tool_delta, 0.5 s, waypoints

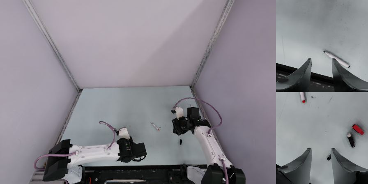R 228 749 341, -37 82 45, 86 12 50, 35. L -84 773 230, -12 80 58, 94 -10 34, 35. Camera 864, -3 74 68, 100 3 0

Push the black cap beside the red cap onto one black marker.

R480551523504463466499 L441556504518488497499
